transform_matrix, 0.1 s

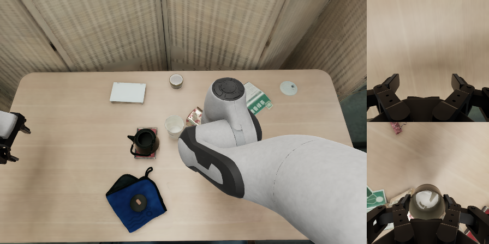R 462 -120 127, 1 2 -100, -43 90 2, 53. L 468 488 164, -1 0 -100, -98 18 0, 85. Camera 185 -21 878, 43 -2 -90, -5 -100 0
right matrix: -0.902 -0.432 0.007 0.462 -0.432 0.902 0.021 -0.120 -0.015 0.016 -1.000 0.127; gripper: 0.053
left matrix: -0.183 -0.983 -0.005 0.468 -0.983 0.183 -0.003 0.488 0.004 0.005 -1.000 0.164; gripper: 0.085

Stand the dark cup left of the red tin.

right matrix: -0.896 -0.444 0.001 0.459 -0.444 0.896 0.003 -0.082 -0.002 0.002 -1.000 0.152; gripper: 0.042
left matrix: -0.183 -0.983 -0.004 0.468 -0.983 0.183 -0.003 0.488 0.003 0.003 -1.000 0.164
